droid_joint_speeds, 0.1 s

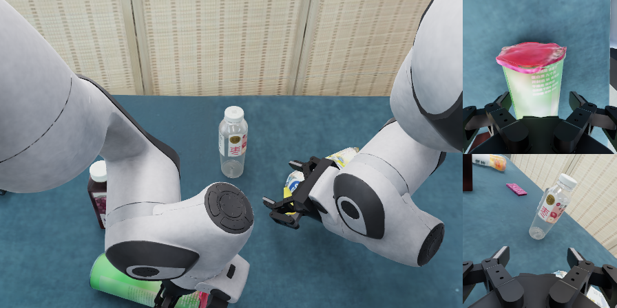R joints -5 14 2 -150 135 130 122, 506 -172 99, 72 52 -45, 68 -62 39, 85. L joints 0 12 -37 -153 51 145 -17, 304 50 39, 11 32 -94, -93 36 1, 85. Camera -39 -33 765, 68 -5 -73, -4 -100 3

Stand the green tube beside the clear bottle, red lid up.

[-0.03, 0.35, 0.10, 0.42, 0.03, -0.16, 0.78, 0.00, -0.03, 0.02, -0.01, 0.02, 0.06, -0.06, -0.12, 0.47]
